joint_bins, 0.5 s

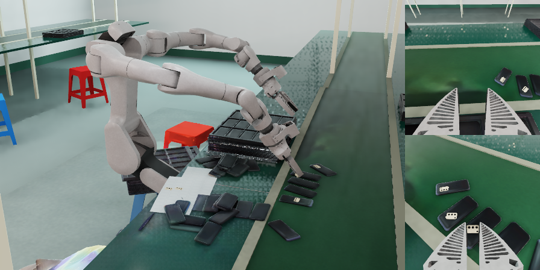R joints 1 -12 -109 -46 98 -37 3, 755 6 42, 48 34 -81, 58 -82 0, 26. L joints -2 80 88 -110 -112 37 35, 675 336 193, 71 -4 -70, -6 -100 0, 60. Camera 953 -1671 799, -32 88 -34, 94 34 0

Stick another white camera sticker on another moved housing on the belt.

123 129 127 129 127 132 128 47 128 128 128 128 128 128 128 128
